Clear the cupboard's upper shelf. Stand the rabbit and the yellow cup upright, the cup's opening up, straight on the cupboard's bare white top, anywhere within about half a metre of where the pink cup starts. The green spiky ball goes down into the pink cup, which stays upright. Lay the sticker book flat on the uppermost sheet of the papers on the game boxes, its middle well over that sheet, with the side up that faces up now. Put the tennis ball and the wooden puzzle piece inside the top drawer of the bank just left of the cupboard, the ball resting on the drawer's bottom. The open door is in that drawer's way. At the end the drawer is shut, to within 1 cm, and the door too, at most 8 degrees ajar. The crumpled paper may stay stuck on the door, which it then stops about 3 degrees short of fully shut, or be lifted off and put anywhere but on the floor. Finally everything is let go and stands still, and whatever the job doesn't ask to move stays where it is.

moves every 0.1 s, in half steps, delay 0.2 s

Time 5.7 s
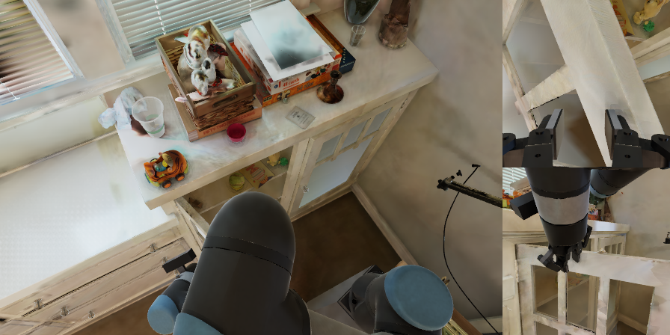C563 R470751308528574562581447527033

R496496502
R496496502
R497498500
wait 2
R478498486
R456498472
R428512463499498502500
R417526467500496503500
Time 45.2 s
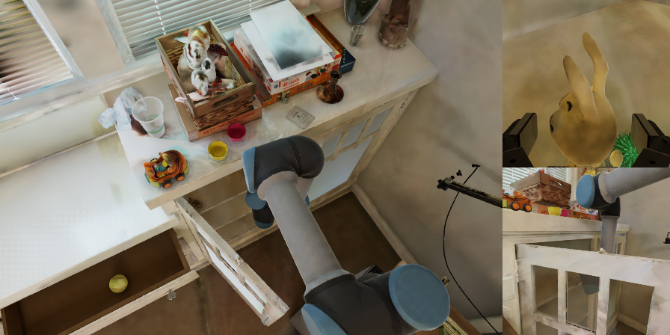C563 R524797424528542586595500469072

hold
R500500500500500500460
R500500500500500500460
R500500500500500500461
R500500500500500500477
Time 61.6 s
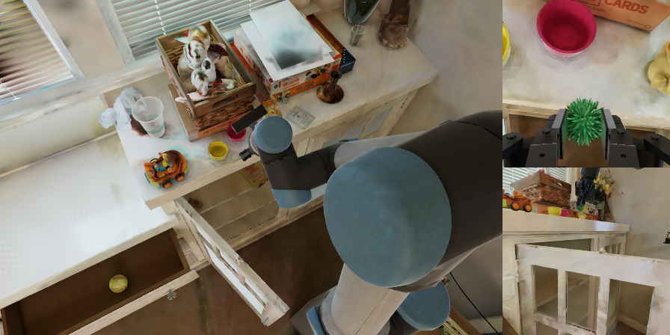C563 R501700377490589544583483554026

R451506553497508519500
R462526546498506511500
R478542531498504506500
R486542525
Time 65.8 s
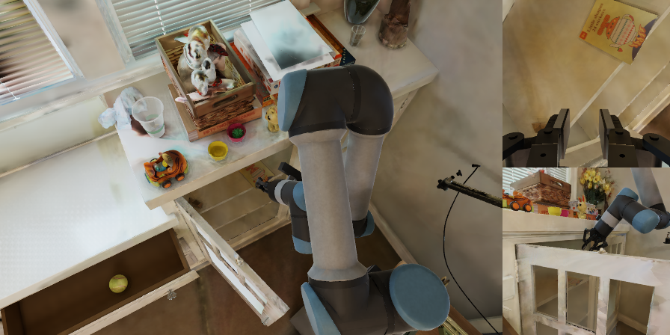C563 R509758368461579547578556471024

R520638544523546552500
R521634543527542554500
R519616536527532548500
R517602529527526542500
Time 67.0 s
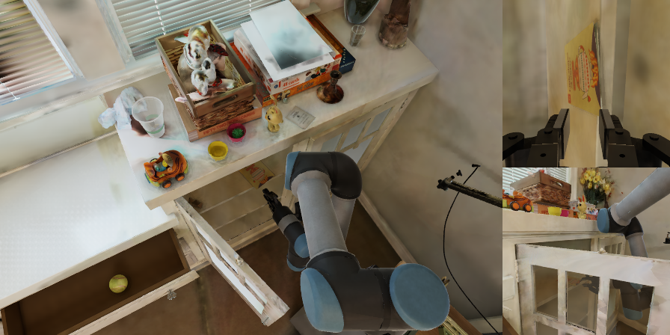C563 R515804383456534583516594470024

R496518507518500510500
R493536517534500519500
R488544529543500524500
R485540532538500520500
R481526537523500513500
R478516540513500506500
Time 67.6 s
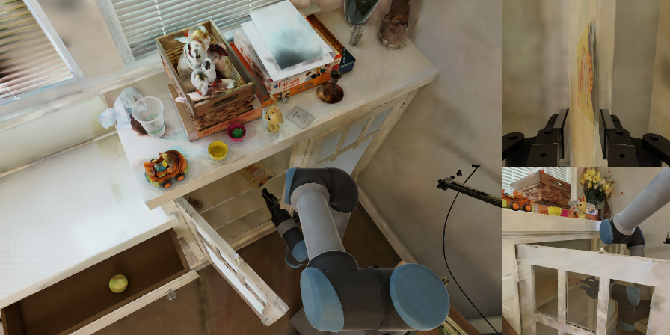C563 R513810386454512588506599489024

R482504532
R486500525
R494500510
R496498507
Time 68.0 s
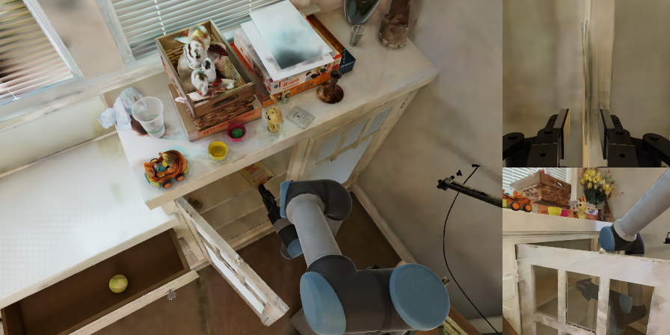C563 R510813392454503589502600498024

R499498504
R499498504
R499498504
hold
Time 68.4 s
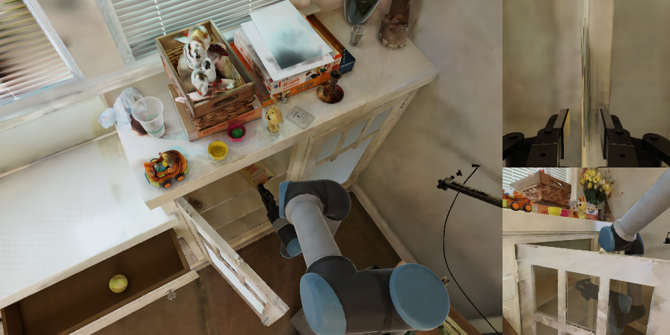C563 R509813393454503589502600497024

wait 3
R499498502500500500476
R499498502500500500476
R500498500500500500478
R500500500500500500493
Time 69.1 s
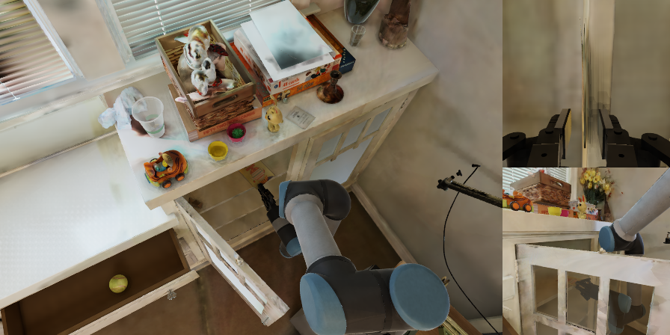C563 R509813394454503588502600498015

hold
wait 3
R507484492
R513466485
R530458465
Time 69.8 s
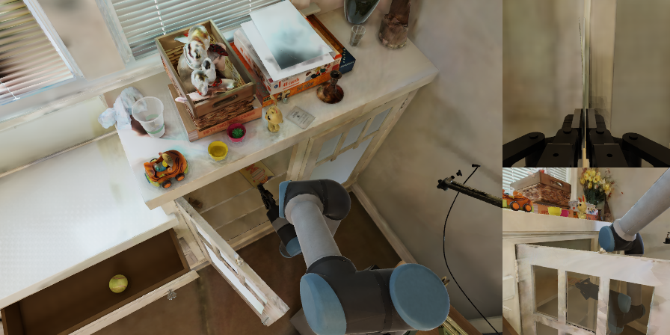C563 R509813394453503588502600498003

R544462450
R545456446497506500497
R535446451494512500497
R521414455482522500497
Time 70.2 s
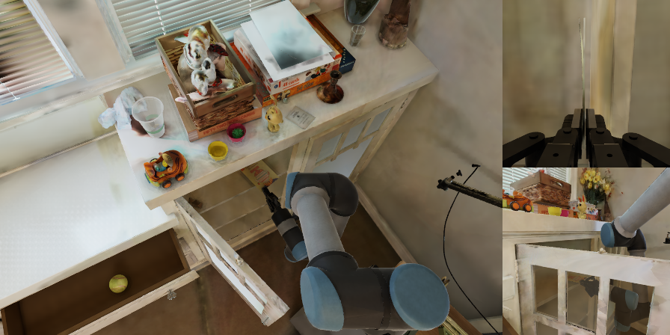C563 R515806387454503589502600497003

R514390454472530499497
R513368455456538496497
R518364455447540493497
R534364455441542491497
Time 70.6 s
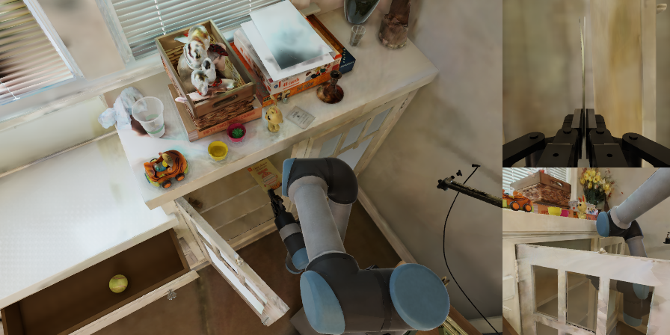C563 R519793379464513593501599487003

R545368457441542488497
R566374467451542489497
R576376474460542488497
R587378489477542490497
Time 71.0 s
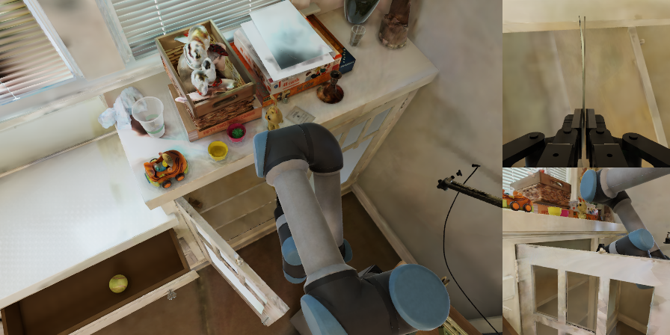C563 R526766370494550586497586449003

R589378499484542491497
R593380510495538493497
R593382513500536494497
R593382515507532492497
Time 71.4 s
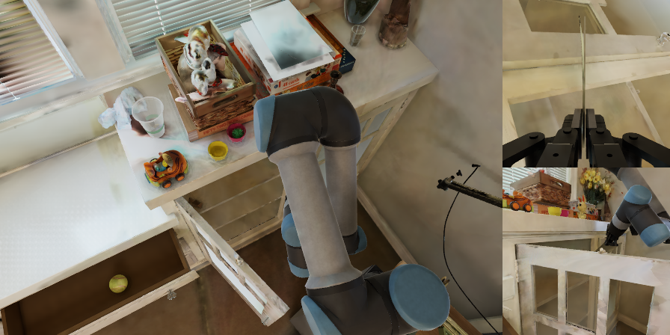C563 R541744368519563575487577438003

R592382520511530494497
R588380527515524495497
R586378533518520495497
R575376542525514493497
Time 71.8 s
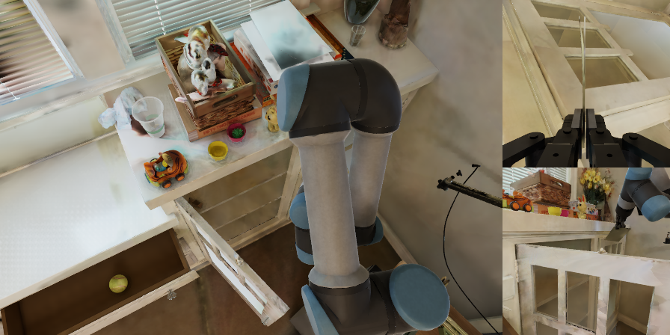C563 R558722371536559572478581445003

R567372548531510492497
R549372562538500491497
R539370571540494490497
R515376585542484486497
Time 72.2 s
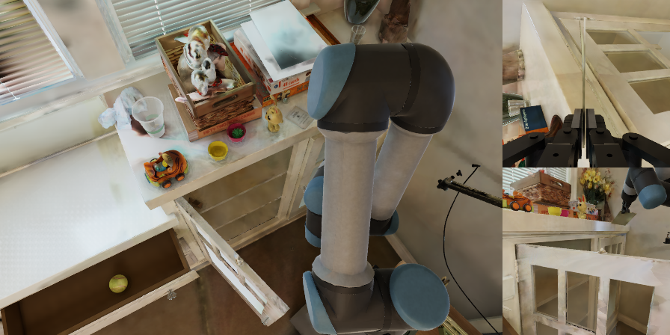C563 R571700379544545577477589461003

R502378592541478483497
R475394604537466482497
R460406609533460484497
R436432615522452487497
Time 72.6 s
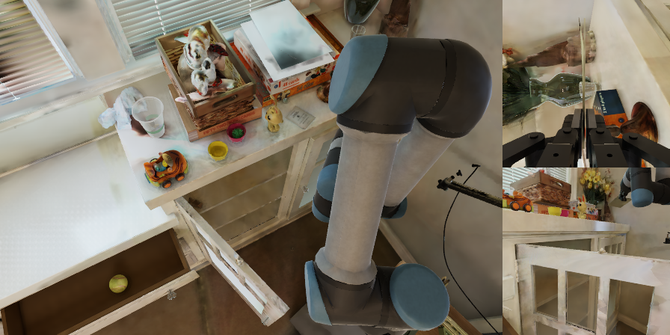C563 R573678395538520590488598483003

R425446615515448489497
R410472615504444493497
R404488612500442494497
R402514605490446496497
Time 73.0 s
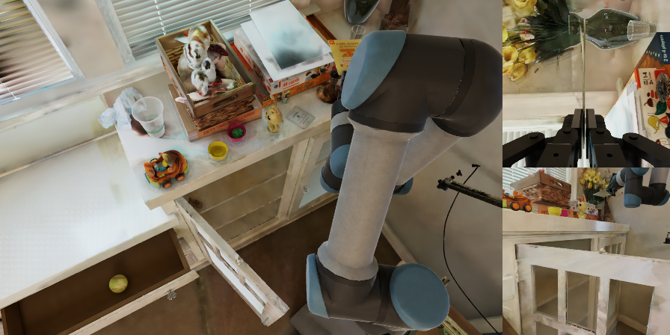C563 R562666415510506599499600495003

R406530598486448498497
R424546580483460498497
R439554566484470497497
R463554545490486496497
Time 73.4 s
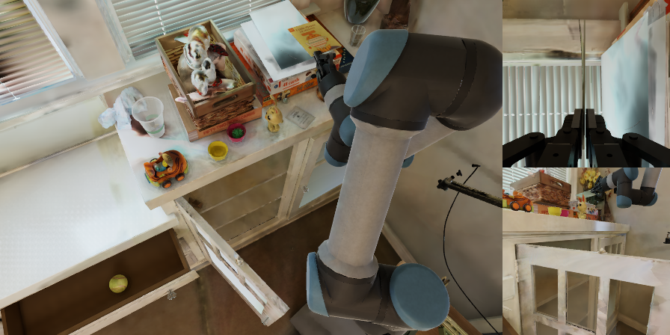C563 R544668434476512596503599489003

R475548534496494499497
R490540518
R494532510
R497520503
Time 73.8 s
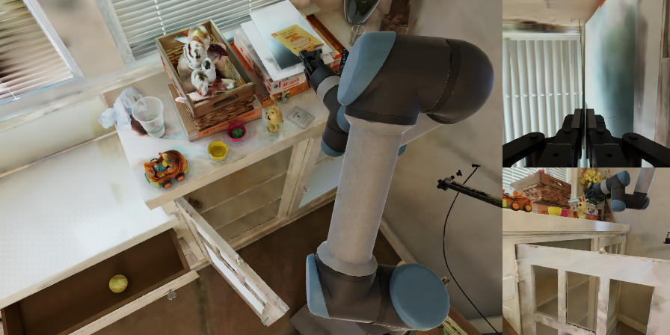C563 R537676442467517593505599484003

R499510502
R500506500
R500506500
R500506500
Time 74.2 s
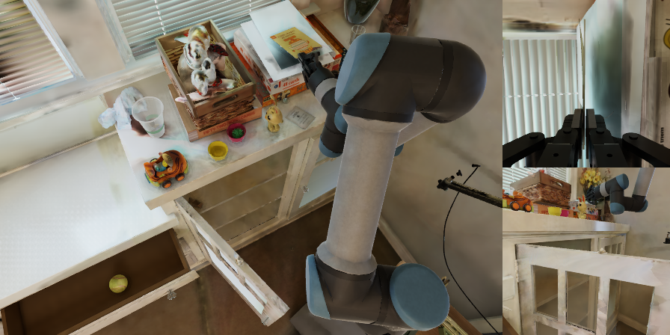C563 R537679443467517593505599484003

R500506500
hold
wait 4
R499500502491500495519
R499502502480500493519
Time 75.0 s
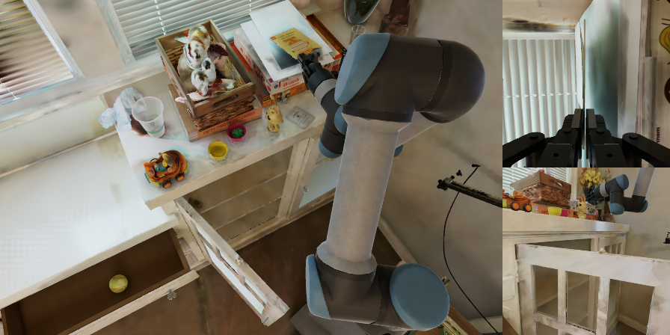C563 R537679443467517593505599484003

R499500502464500487519
R500498500455500484506
R500494497456500483500
R501494493462500485500
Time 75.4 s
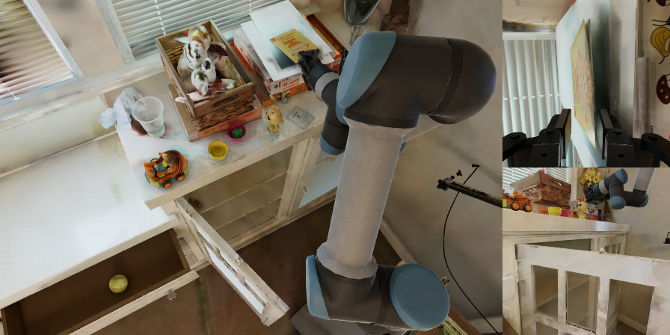C563 R537681444468533589511594468022

R509492465477500490500
R519488442485500492500
R523486435
R519486445
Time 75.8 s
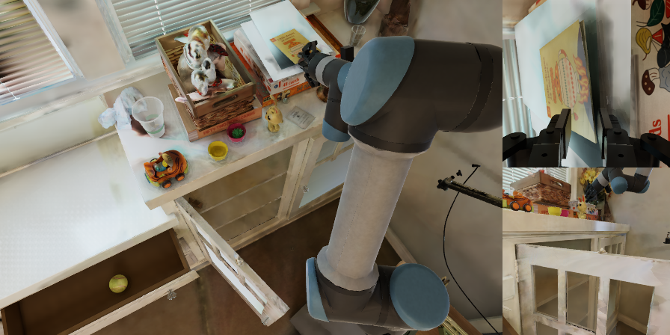C563 R538681440472554579518584449022

R511490470
R505492486
R501494498
R501494498
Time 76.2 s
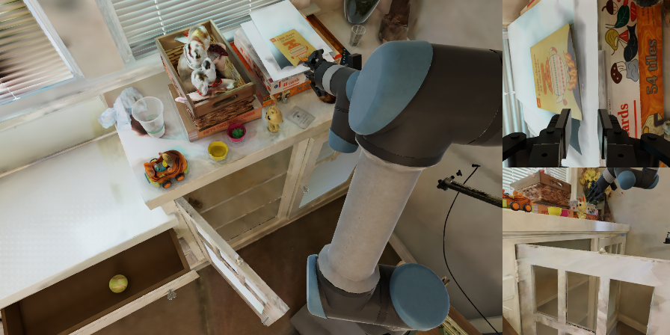C563 R541680432473556578519583447022

R501494498
R500494500
hold
hold
hold
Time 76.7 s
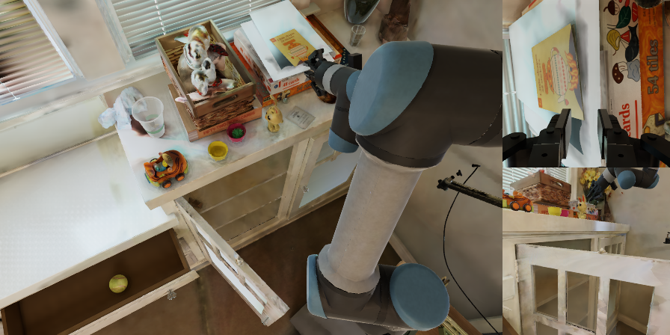C563 R541679432473556578519583447022

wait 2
R513496477500500500524
R523492453500498500524
R524504425498490493522
R514518414498482487509
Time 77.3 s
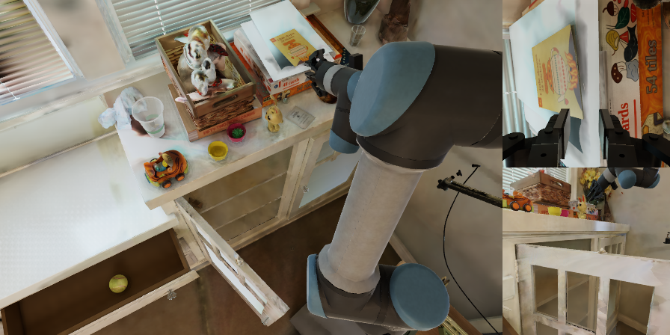C563 R542679429473556578519583447030

R498550394494466476500
R488568383494456471500
R473590380495446466500
R466594385497442468500
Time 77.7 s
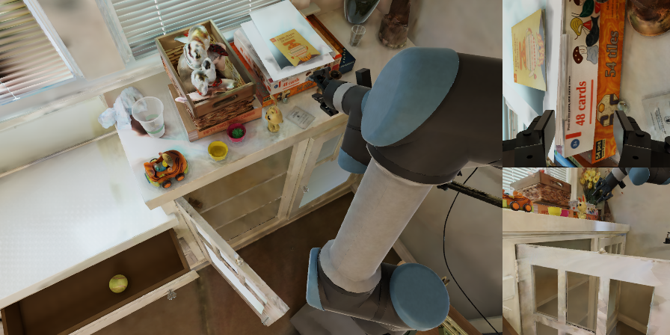C563 R544684413467561572534579449046

R455602391500438470500
R452606394500438473500
R444612403501436477500
R440614410503436479500
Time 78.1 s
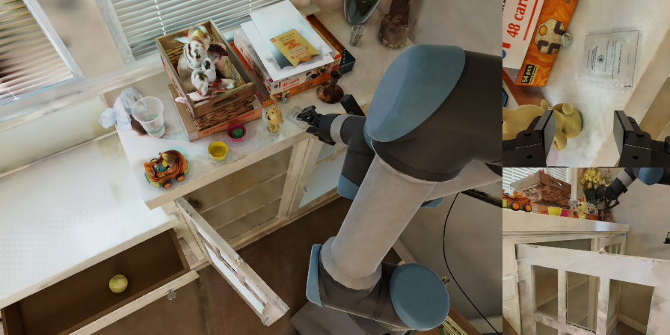C563 R537701392457570557566568467046

R431618421507436483500
R426622427509436487500
R421622438514438491500
R417624446516438490500
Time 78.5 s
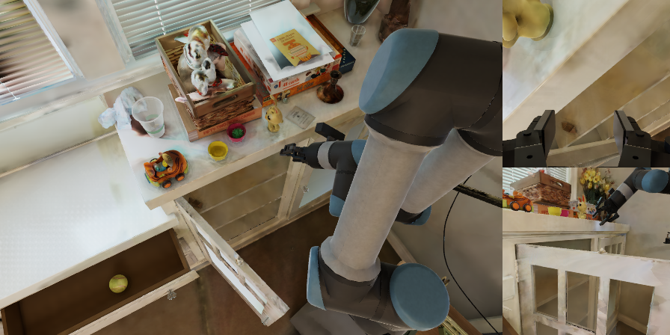C563 R526721376447574540581559499046

R414624456522440493500
R410624463525442496500
R408624472531446498500
R405624478534446498500
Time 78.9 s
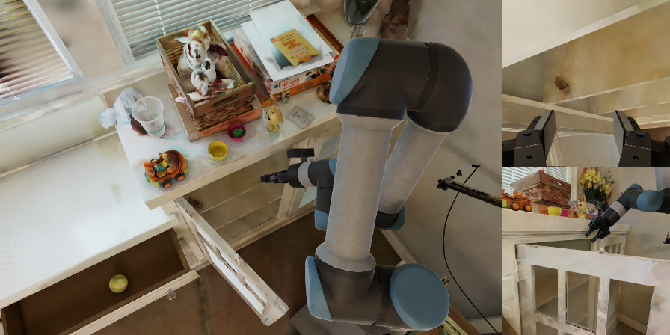C563 R513740368439574527579552533046

R401622485538448499500
R399618491541450499500
R394614500544454499500
R391612505545454500500
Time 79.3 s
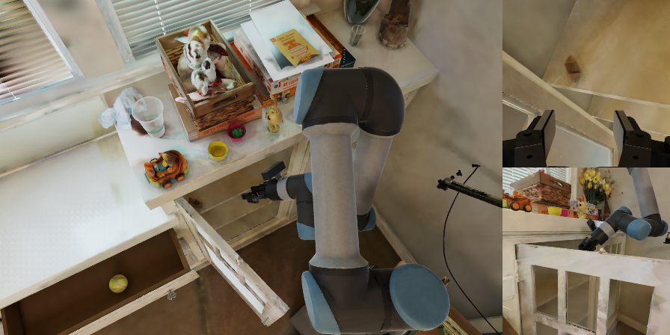C563 R494765365431569521559538571046

R389604514543458500500
R389596517540460497500
R399576521531468495500
R409562521524474494500
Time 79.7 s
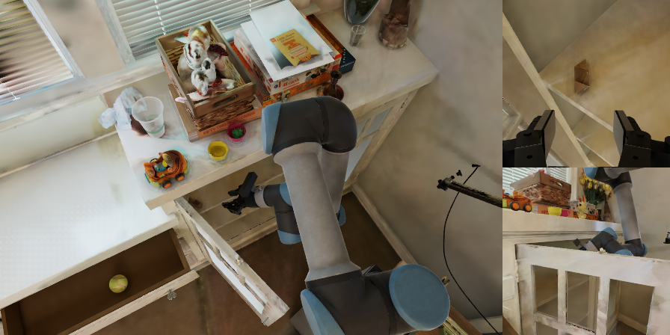C563 R474784367426564519536514592046

R430546516512484495500
R445540511505490497500
R473526500
R490516496
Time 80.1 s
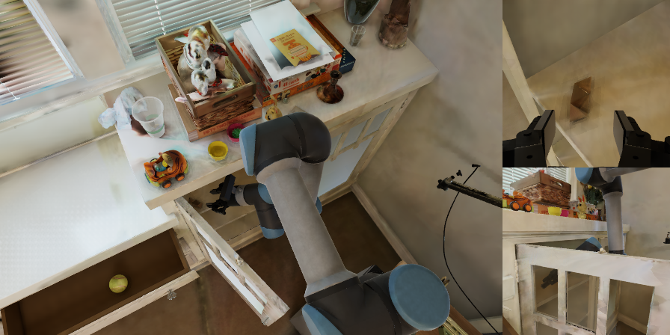C563 R458794372425563517522500597046

R501508493
R502508494
R502508494
R501504496
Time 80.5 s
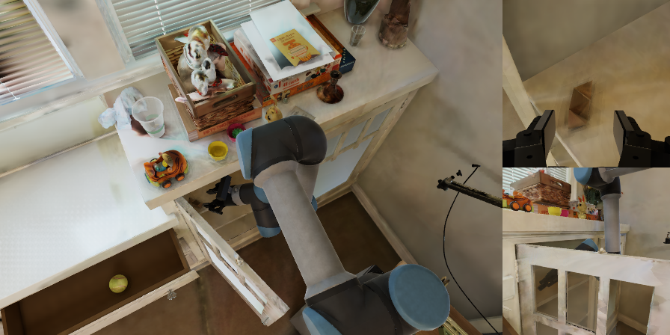C563 R456795372425564517521499598046

hold
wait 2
R483516501500506500500
R465530504500510500500
R447544506500512500500
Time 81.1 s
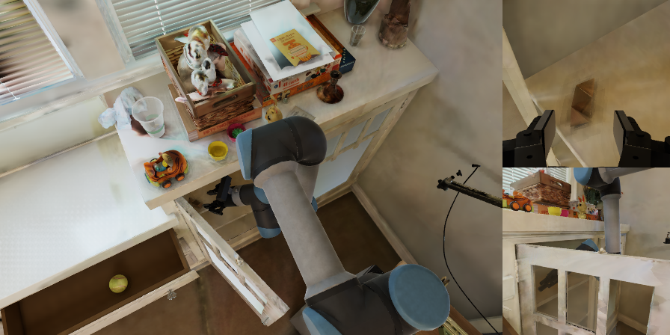C563 R456796372425564517521500598046

R441548509500510500500
R445544511
R453540512
R467528511
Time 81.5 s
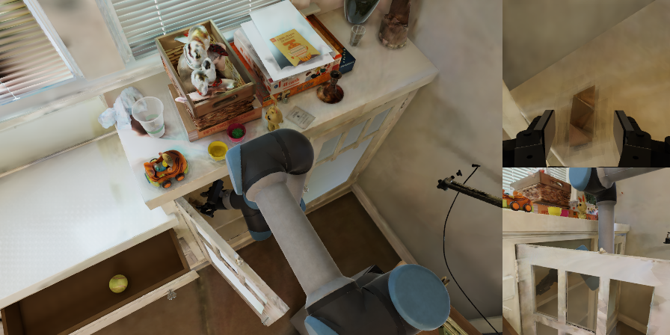C563 R447804373426564521528500596046

R475522507
R489510504
R494504500
hold
